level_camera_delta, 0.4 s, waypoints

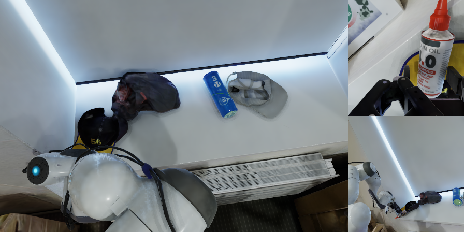R -325 941 276, 6 95 32, -85 -12 51, 56. Camera 985, -1 89 45, 100 1 0

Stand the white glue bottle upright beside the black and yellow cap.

R492512506500499503501
